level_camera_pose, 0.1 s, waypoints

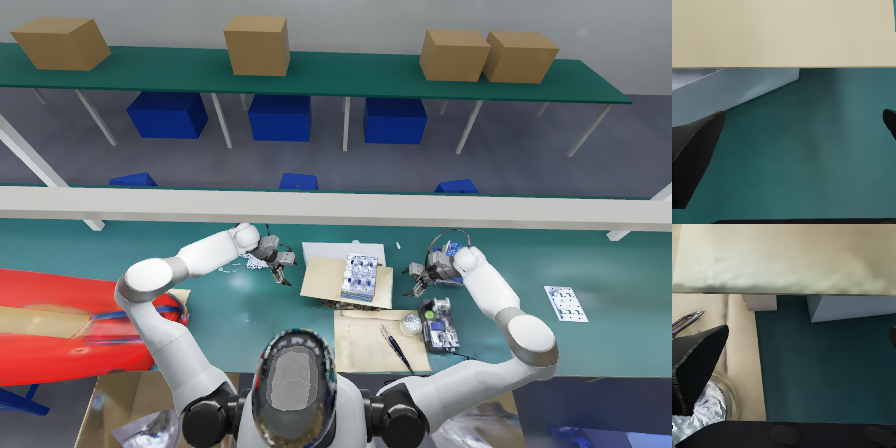R 297 1062 555, -61 79 11, 14 -2 99, 98. L -147 1061 590, 53 85 -5, -13 2 -99, 98. Camera 1220, 2 77 63, 100 -2 0
R574766389439579511514498599098 L463765397553585495487502401098

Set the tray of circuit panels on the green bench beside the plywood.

R570773389439579511514498599098 L468772396553585495486502401098
